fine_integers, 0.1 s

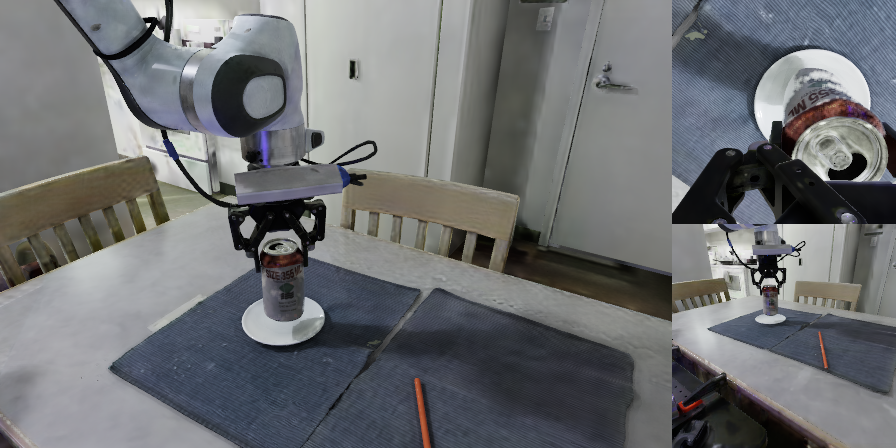R 564 43 131, 1 -1 -100, -72 69 -1, 65. Camera 107 -361 487, 75 50 -43, 55 -83 0
56378,4266,13068,-12311,28900,-227,6510

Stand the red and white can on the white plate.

57746,5683,12122,-13743,28280,41,6531
